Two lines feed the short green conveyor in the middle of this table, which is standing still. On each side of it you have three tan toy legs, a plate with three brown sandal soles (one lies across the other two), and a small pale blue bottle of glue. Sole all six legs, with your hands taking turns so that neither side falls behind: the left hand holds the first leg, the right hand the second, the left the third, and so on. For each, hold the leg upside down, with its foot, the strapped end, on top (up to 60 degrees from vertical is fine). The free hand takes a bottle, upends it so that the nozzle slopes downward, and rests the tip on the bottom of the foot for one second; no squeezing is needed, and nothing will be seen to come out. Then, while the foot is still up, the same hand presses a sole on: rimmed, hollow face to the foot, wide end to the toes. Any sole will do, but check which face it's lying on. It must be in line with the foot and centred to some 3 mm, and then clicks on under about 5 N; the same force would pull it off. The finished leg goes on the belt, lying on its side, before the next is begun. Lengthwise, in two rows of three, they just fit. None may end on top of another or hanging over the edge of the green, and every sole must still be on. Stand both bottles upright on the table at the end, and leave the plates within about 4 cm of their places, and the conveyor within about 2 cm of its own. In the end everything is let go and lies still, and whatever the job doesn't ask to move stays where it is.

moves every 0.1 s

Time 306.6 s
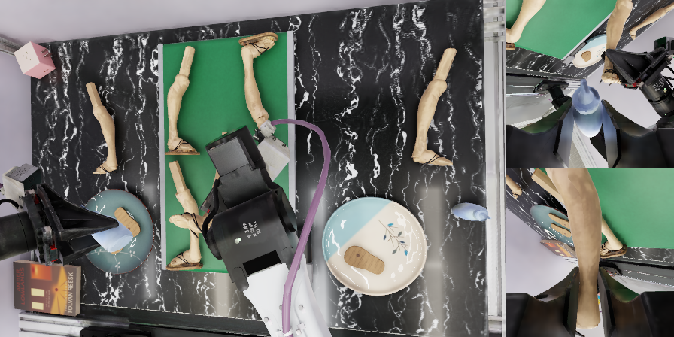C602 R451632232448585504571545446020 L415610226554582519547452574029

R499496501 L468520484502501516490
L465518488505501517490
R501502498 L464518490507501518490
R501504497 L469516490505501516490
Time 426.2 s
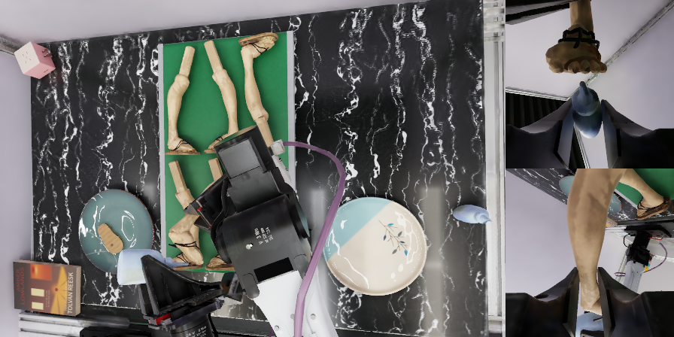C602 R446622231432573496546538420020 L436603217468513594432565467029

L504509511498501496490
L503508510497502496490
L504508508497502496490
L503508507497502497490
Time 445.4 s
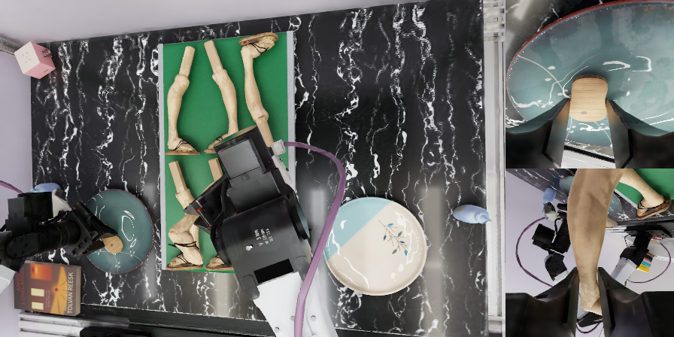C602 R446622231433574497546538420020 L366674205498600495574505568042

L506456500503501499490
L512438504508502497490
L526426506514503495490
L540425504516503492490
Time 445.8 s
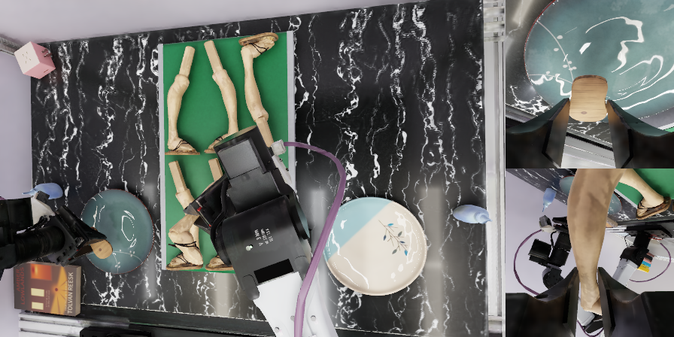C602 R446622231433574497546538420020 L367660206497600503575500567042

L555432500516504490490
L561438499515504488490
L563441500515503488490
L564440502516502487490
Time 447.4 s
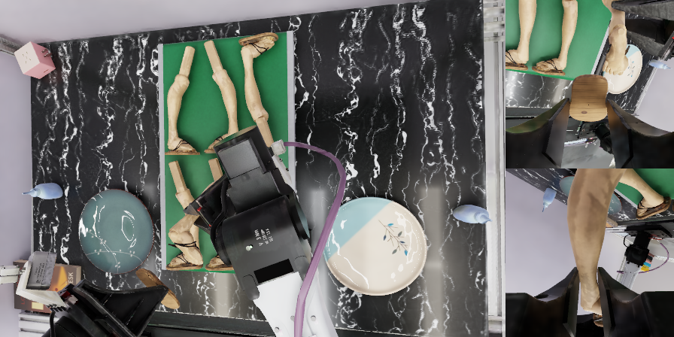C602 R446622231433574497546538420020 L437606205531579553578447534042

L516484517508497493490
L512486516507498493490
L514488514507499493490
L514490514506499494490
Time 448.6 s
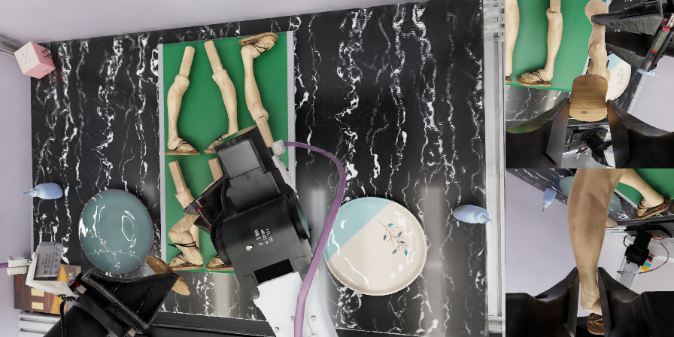C602 R446622231433574497546538420020 L441605211533574559575442532042

L504492503503500497490
L502494501
L502495500
L501497499
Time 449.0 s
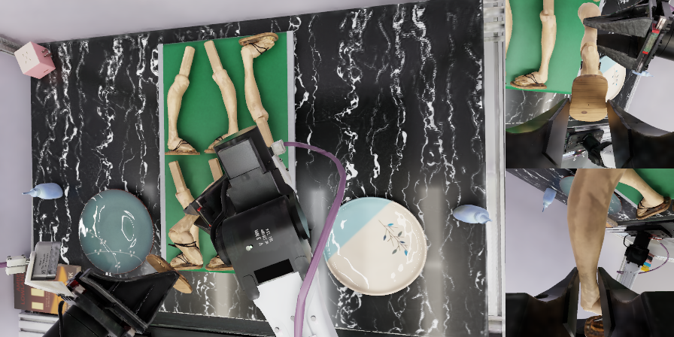C602 R446622231433574497546538420020 L442604211534573560574440531042

L500497498
L500498498
L500498498
L500498498
L500498499
L499498499
L499498499
L499498499
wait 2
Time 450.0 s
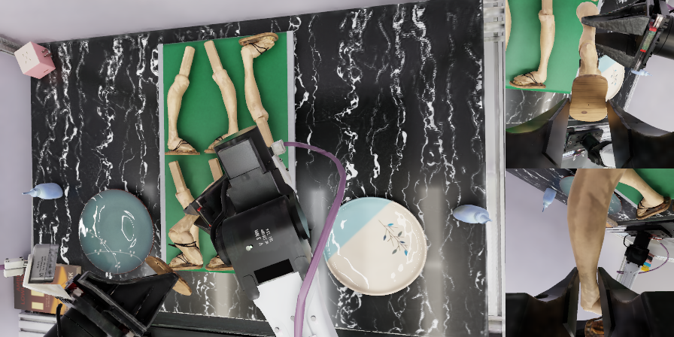C602 R446622231433574497546538420020 L442603211534572560573439531042

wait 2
L500503503500500499490
L501505505501500498490
L502506507502500497490
L502509508502500497490
L503509509
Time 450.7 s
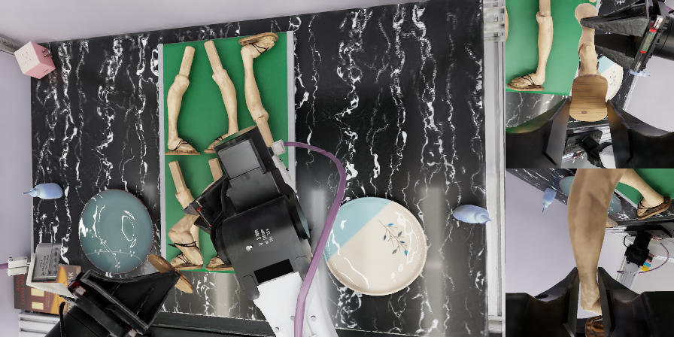C602 R446622231433574497546538420020 L442604212535571561573438530042

L503509509
L503507508
L502507506
L501507504
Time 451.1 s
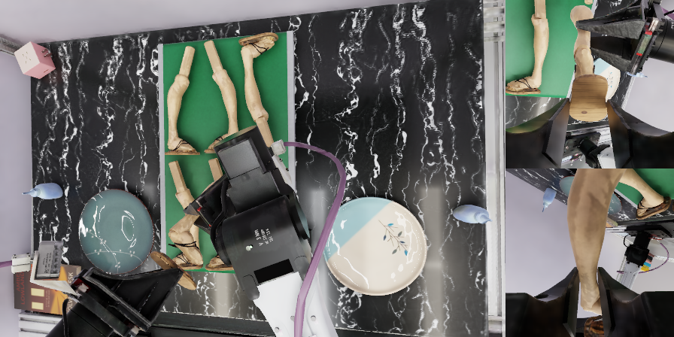C602 R446622231433574497546538420020 L443604213536569563572436529042

L500508504
L500508504
L500508503
L500507503
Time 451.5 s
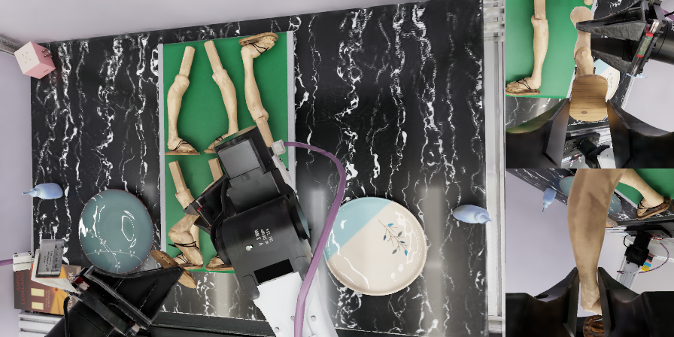C602 R446622231433574497546538420020 L443605213536569563571436529042

L500506502
L501504501
L501503501
L501503500
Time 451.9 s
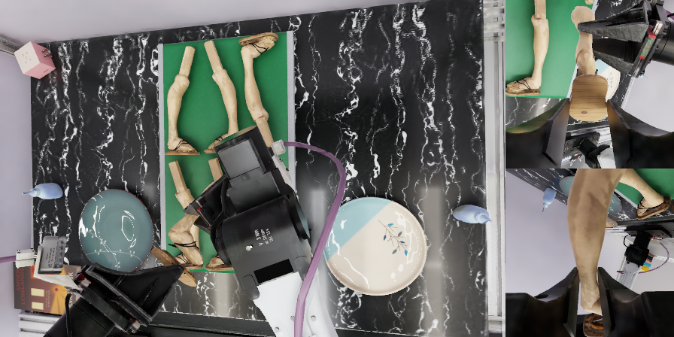C602 R446622231433574497546538420020 L443606213537569562571436529042

L501502500
L500502501
L500502501
hold
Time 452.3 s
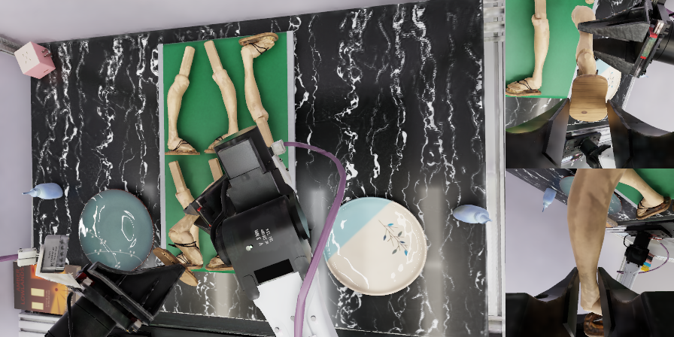C602 R446622231433574497546538420020 L443606214537570562572436529042

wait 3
L497497498
L495495497
L496496498
L498499500
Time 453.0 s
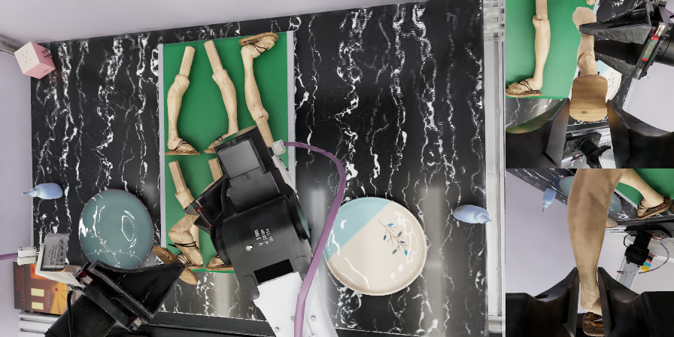C602 R446622231433574497546538420020 L443606214537570562572437529042

L499500500
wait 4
L500501501
L501503503499499500490
L501504504
L502506505
L504507506
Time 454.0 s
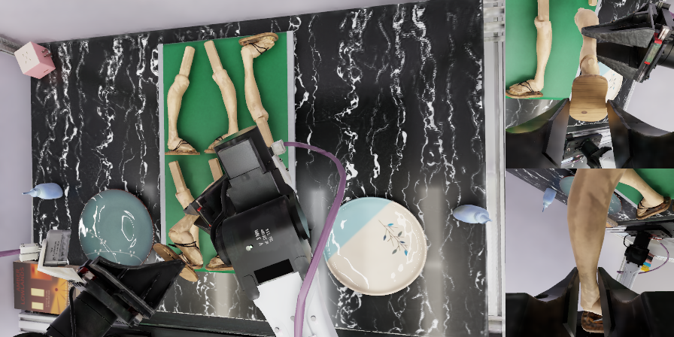C602 R446622231433574497546538420020 L443607215536570561572437530042

L504507507
L504506506
L503507506
L503507506
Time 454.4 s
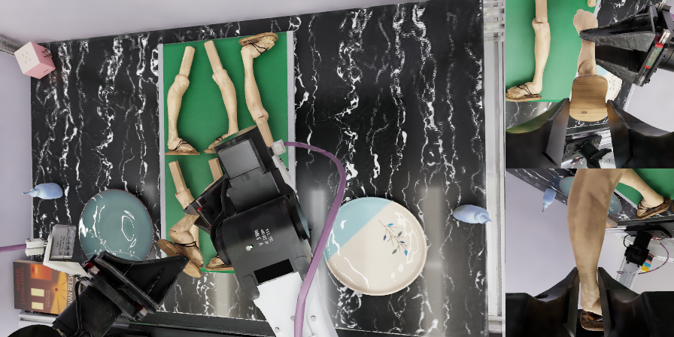C602 R446622231433574497546538420020 L444609216536570561572437529042

L504509508
L504510509
L503510508
R498499499 L502508506
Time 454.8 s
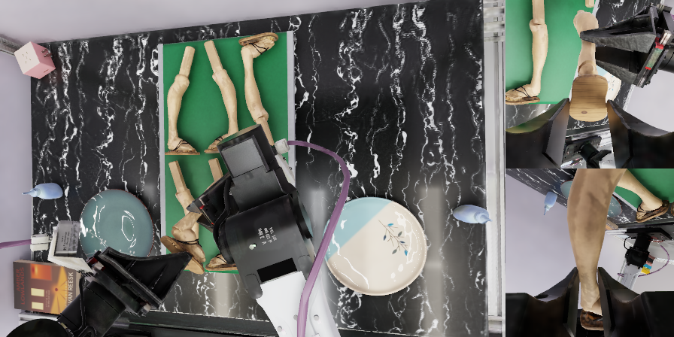C602 R448622231433575498545538419020 L445609217537570561572436529042

R497498498 L501508505
R497498498 L501507505
R497498498 L501507505
R497498498 L501507505
R497498498 L501506504
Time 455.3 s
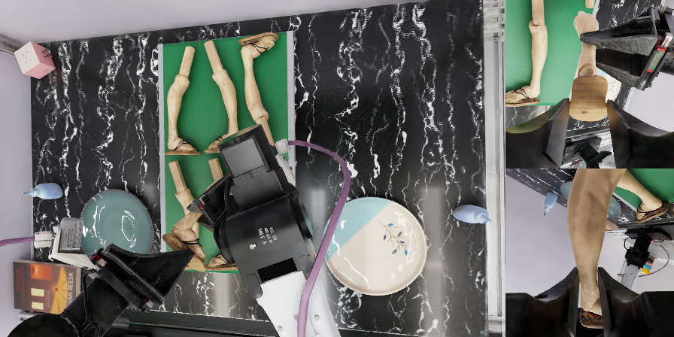C602 R448622232434575498545538419020 L445610218537570561572436529042

R497498498 L499504502
R497498498 L499504502
R497498498 L499504502
R497498498 L499504502
R497498498 L499504501
R497498498 L499503501
R497498498 L499503501
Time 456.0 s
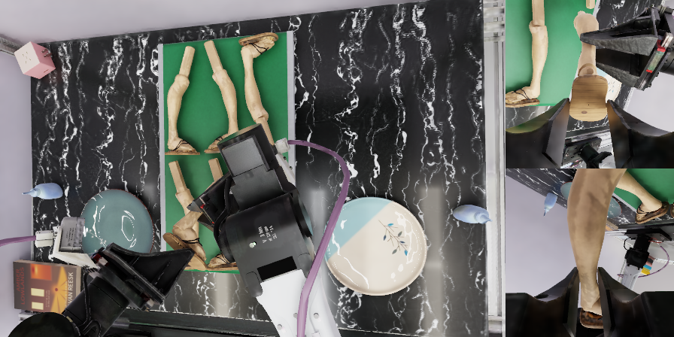C602 R448623232434575498546538419020 L445611218537570561572436529042

R498497498 L499502501
R498497498 L499502501
R498497498 L499502501
R498497498 L500502501
R498497498
R498497498
R498497498
R498497498
R498497498
R498497498 L498498498
R498497498 L496495495
R498497498 L496495495500499501521
R498497498 L496496496500499501521
R498497498 L496496496500499501520
R505506504502502496490 L497494494
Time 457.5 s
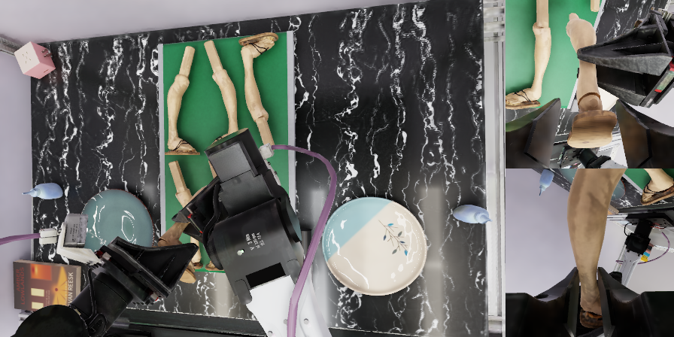C602 R443618228428569492547540421020 L445612219535571561571437532062

R515514513503505492490 L497489492
R517516515503506491490 L498487491
R516515514503505491490 L498487491502502499500
R514515512503505491490 L494478485502503499500
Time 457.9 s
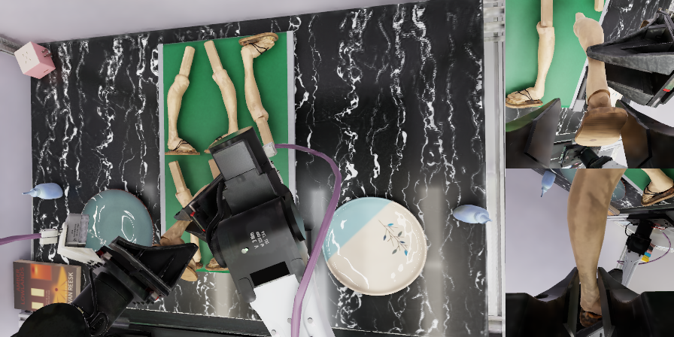C602 R444619229428569493546540420020 L444613218534572561572439533062

R509514508503503492490 L489469479502502499500
R507512505502502494490 L476473477501504504500
R505508504502502496490 L466481477500506507500
R503504503502501498490 L462491481499508510500
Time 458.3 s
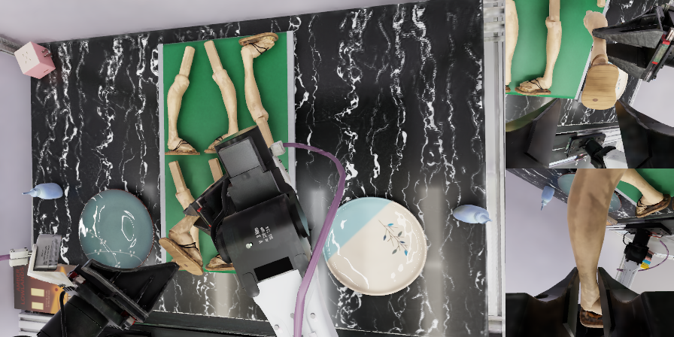C602 R446622230432573495546537420020 L439607213533572561573440532062

R501502500503499498490 L458502486498509512500
R501500496505497497490 L458512488497511513500
R502501493505495496490 L458519488496512514500
R502500493504495497490 L470519488496512511500
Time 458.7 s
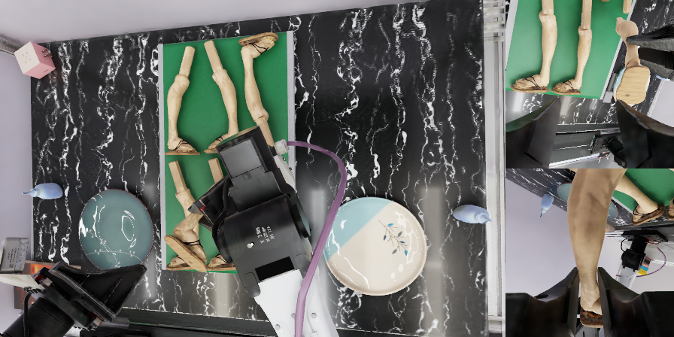C602 R448624231435576497548538421020 L423609211526577558581450529062

R504503490505494495490 L471519489496512511500
R504505487505492493490 L471520491496513511500
R506507483506490491490 L464523491495513513500
R503505484505491493490 L471518493496511510500
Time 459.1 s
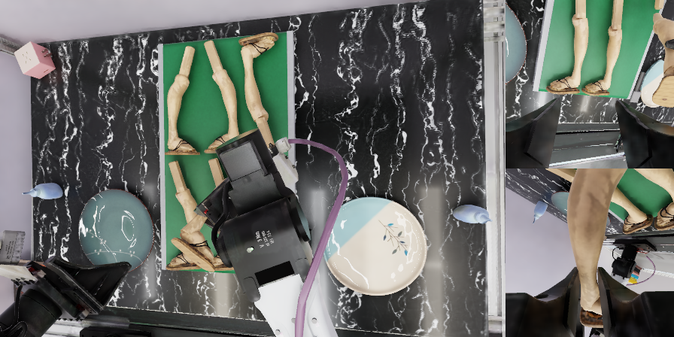C602 R450626230440580499553539425020 L412614210521582554588461526062

R503507482505490492490 L471518492496512510500
R504508481505489491490 L471519492496513510500
R505511480506488489490 L464523492496513512500
R504509482505490491490 L472518493496511509500
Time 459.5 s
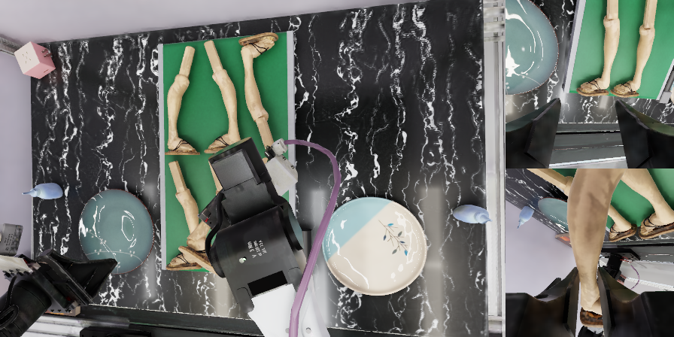C602 R451628227447585500562539432020 L401620209515585550593471522062

R505509481505490490490 L472518493497512510500
R506509482506490489490 L471518494497513510500
R507510482507489488490 L465522494496513511500
R505509484505490490490 L472518496497511509500
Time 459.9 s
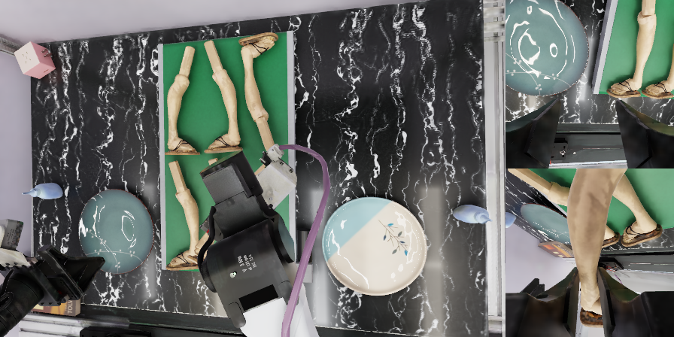C602 R453631223455589501570536439020 L390625208508588546597482516062

R505510484505489490490 L473518497497512509500
R507511485506489489490 L472518497497513510500
R508513482507488487490 L465521498497513511500
R509514480509486485490 L463520500498512511500
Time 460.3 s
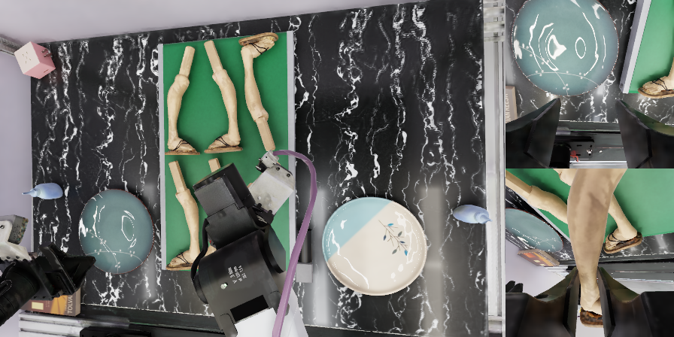C602 R456634219465593502578531446020 L380631206503591541599493510062

R510515481512484484490 L466519501499512510500
R511517482513483482490 L479512503501510506500
R512519484514483481490 L490505504502508503500
R513519486515483481490 L499500505503506501500
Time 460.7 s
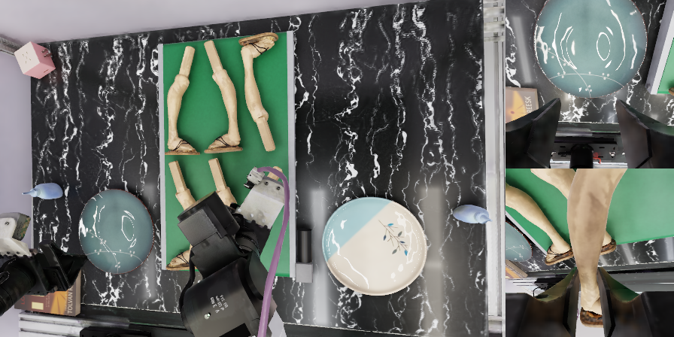C602 R459639212479597507589522461020 L373635206499592539600499504062

R514520488515483480490 L502499505502505500500
R514520490516483480490 L502500504502503500500
R513519492516483480490 L502500503501503500500
R510514497513487485490 L503500503
